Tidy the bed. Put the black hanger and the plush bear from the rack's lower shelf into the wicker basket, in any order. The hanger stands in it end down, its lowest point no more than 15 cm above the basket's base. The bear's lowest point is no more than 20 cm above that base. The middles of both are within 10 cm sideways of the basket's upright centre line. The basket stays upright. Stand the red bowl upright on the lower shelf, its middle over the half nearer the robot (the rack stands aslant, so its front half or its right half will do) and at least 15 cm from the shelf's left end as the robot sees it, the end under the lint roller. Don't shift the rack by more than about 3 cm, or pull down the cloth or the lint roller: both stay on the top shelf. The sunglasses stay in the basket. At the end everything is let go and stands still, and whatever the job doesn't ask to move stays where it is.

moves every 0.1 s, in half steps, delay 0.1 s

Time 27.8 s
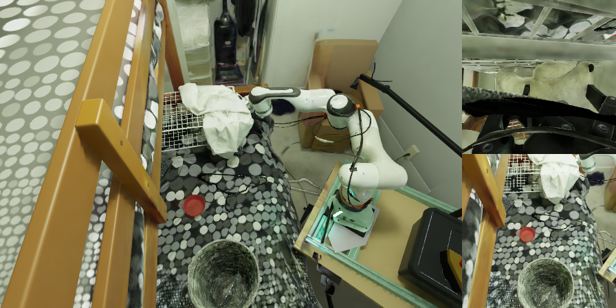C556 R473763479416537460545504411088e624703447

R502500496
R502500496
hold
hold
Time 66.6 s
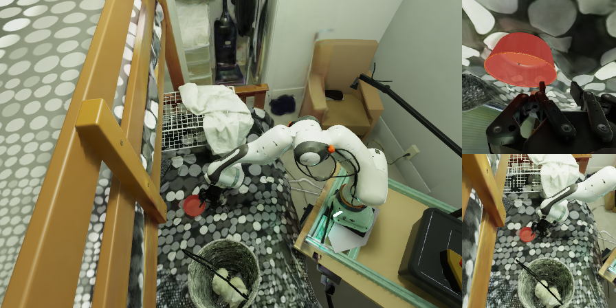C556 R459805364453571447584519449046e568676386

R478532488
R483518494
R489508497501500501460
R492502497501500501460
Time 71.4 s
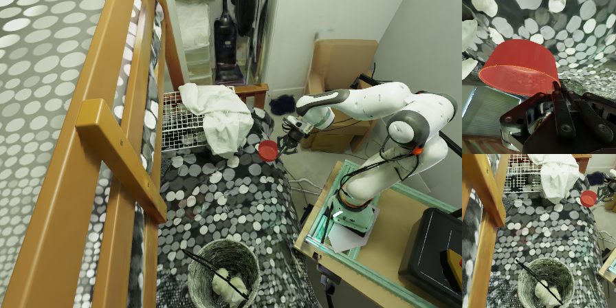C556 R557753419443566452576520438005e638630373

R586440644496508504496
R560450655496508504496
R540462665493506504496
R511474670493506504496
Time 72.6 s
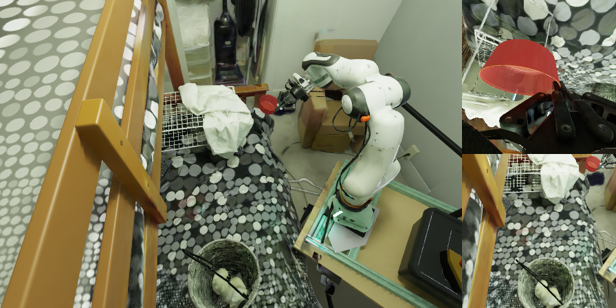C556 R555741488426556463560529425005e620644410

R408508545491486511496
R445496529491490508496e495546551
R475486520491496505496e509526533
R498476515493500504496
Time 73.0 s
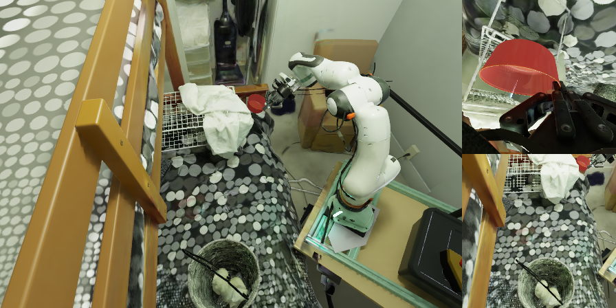C556 R540746494426552457563531429005e614653419

R511470512494500503496
R511470506494500503496
R508472500493500501496
R507480499494498500496
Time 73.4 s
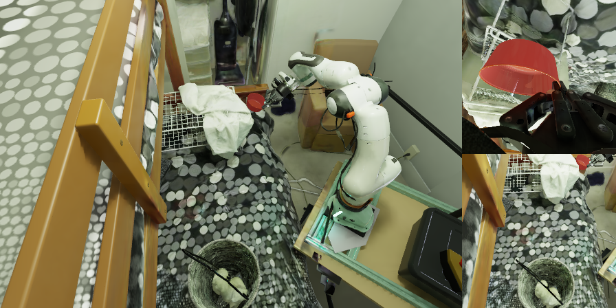C556 R540745496425551457562531428005e615655421

R507488496
R504494496
R503500494
R502502496
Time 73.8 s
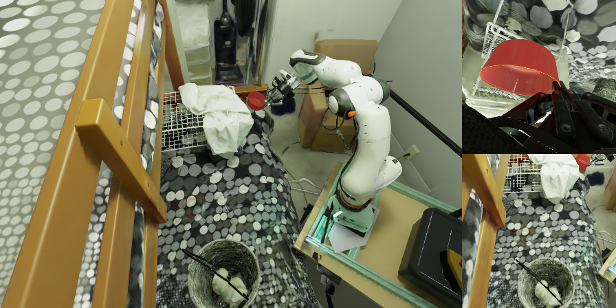C556 R541742496425550456563529428005e616655422

hold
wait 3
R480504494501496501496
R459508489500492503496
R424516480501484504496
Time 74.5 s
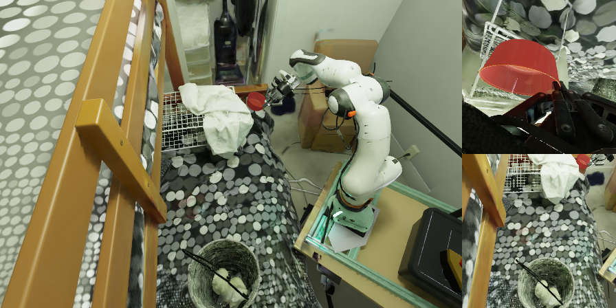C556 R541743495426550455563529428005e616655422

R397526478503478506496
R380538478504474504496
R376546479504474504496
R383550483504476502496
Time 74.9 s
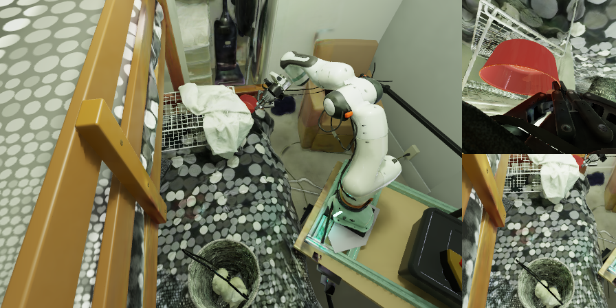C556 R527744490429548448569532435005e612659423

R390550488504478502496
R404548497504482499496e459576535
R412546500506486497496e465572530
R423546506507492496496
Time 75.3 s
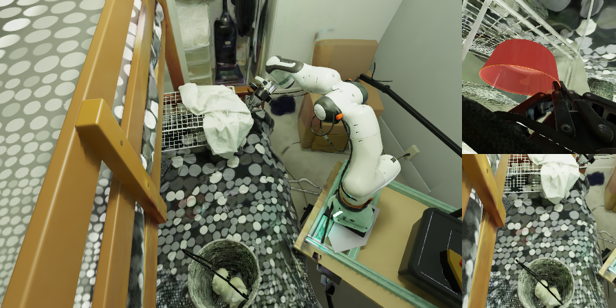C556 R511749485435549441576533443005e605667427

R430546510507496496496
R437548512507498496496
R439548511509500495496
R442548508509500495496
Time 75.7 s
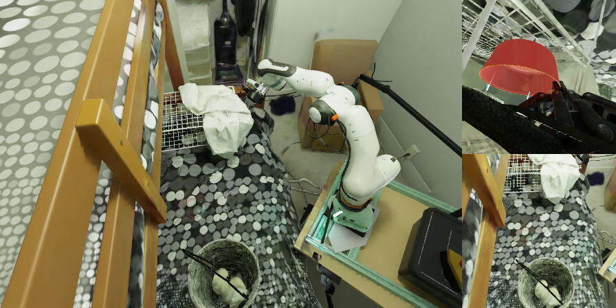C556 R503753484438551440578533447005e601673429

R446548507509500495496
R449546507507500493496
R452546507506502495496
R462538509506502495496
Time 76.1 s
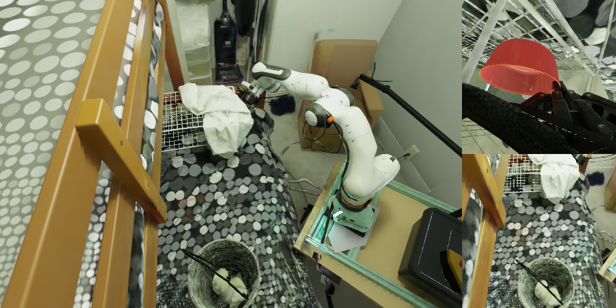C556 R497757484440553441579532448005e598678429

R470532509506502497496
R478524509504502499526
R484520509504502499526
R484518509504502499523
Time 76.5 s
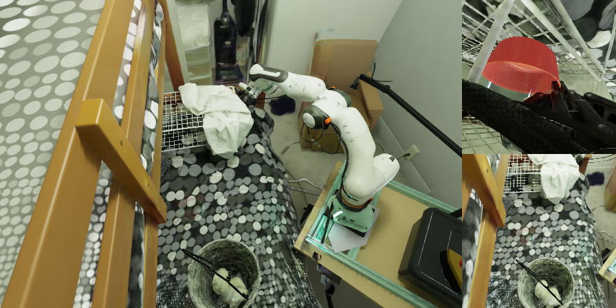C556 R495759484440555441580532449012e596680429

R486520508504502499514
R487520507
R491516503
R496510501
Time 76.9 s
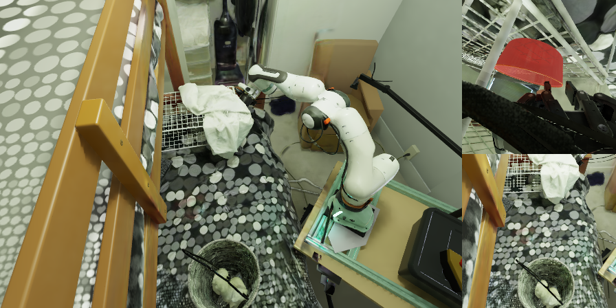C556 R494760485440555442579532448030e596681430

hold
hold
R504496502
R503496500
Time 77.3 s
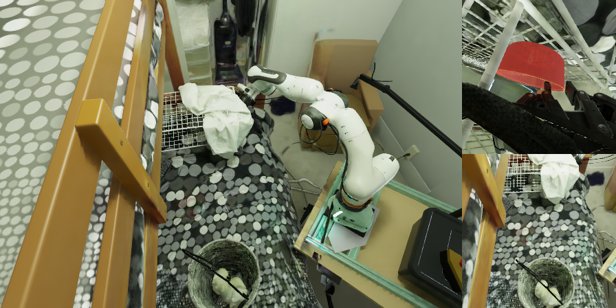C556 R492762485440556443579533449030e595682430

R504498499
R503498497
R503498497
R502498496
R502498496
R502498496
R502498496
R503498497
R503498497
R503498497
R503496497
R503496497
R503496497
R503498497
R502498496
R502498496
R502498496
hold
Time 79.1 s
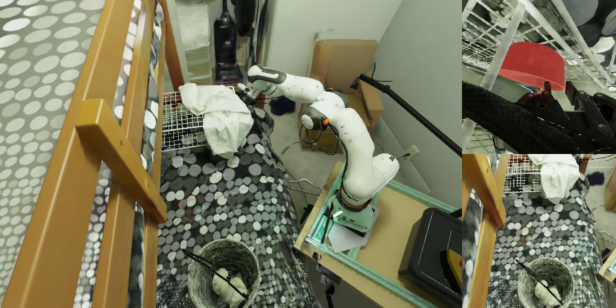C556 R493761485440556443579532449030e595682430

hold
hold
hold
hold
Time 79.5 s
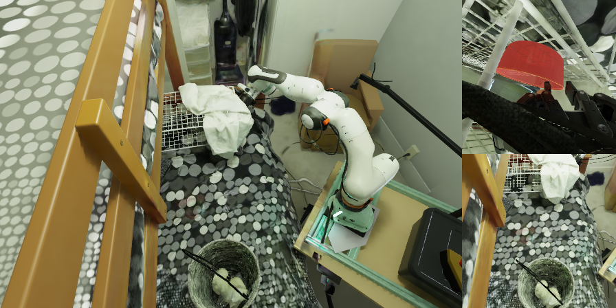C556 R493761485440556443579532449030e596681429

hold
R511492506500502500500
R522484509499504499500
R542472516497508500500
R557462520496510498500
R570456522494514500500
R576454522493514501500
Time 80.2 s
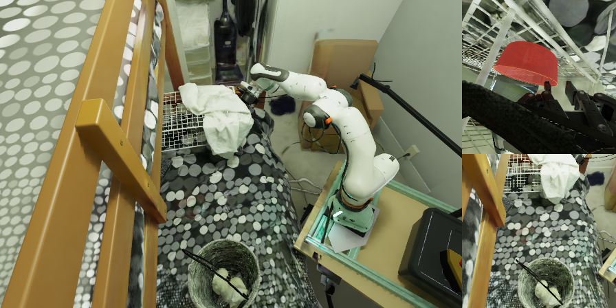C556 R498759487440557444579531446030e598677429

R591450524492518500500
R605446528489522500500
R618444529487528501500
R625442531486530502500
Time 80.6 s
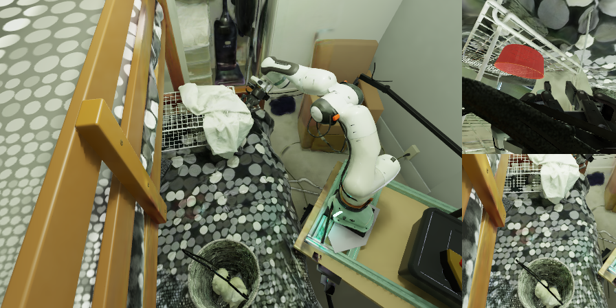C556 R512753492437557448575527439030e604669427

R621448527486530502516
R612452524486528502516
R587462517489524502540
R565470514491520503540
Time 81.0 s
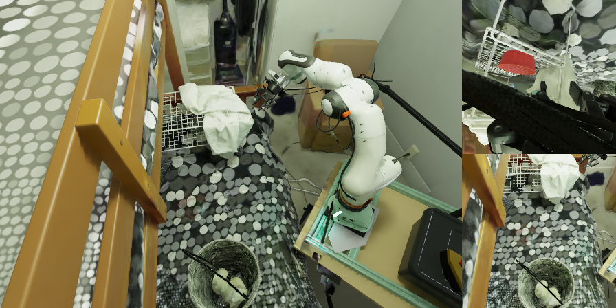C556 R532746497431555453566522428045e612660425

R531480507494514503540
R507488502496508504535
R493492501496506504526
R487494504498504504517
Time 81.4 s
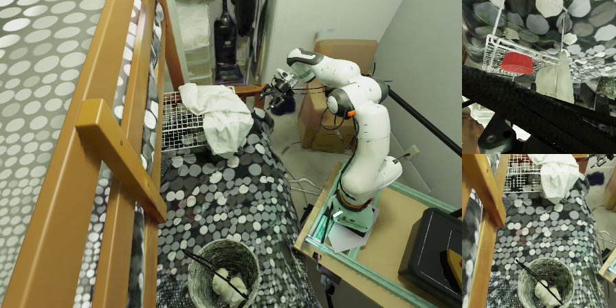C556 R540743498429554456562520424071e616656423

R487496507498504504507
R487494507
R488496508
R491498505
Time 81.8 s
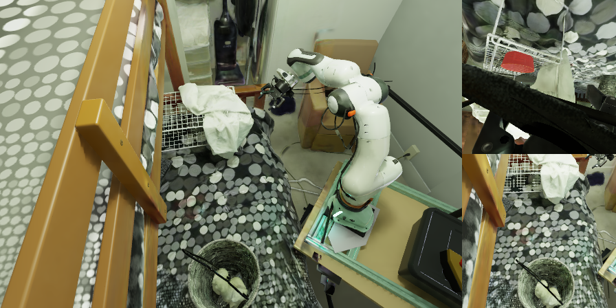C556 R539743498428553456561520423088e616656423

R494500505
R497502506
R498502507
R500502506
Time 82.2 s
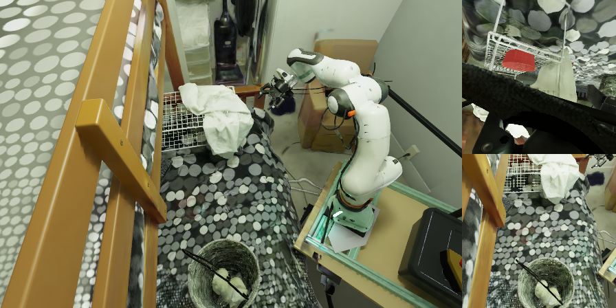C556 R538742498427552456561520423088e616656423

R500502506
R500502506
R500502506
R500502506
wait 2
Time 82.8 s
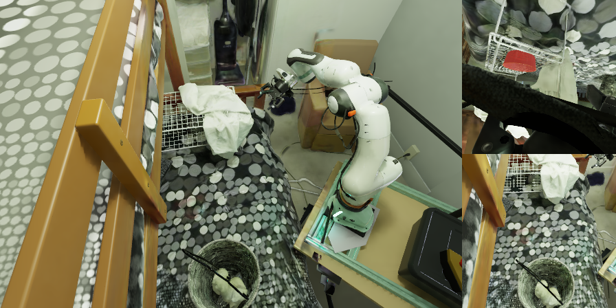C556 R538743498427553457560520423088e616656423

hold
hold
hold
hold
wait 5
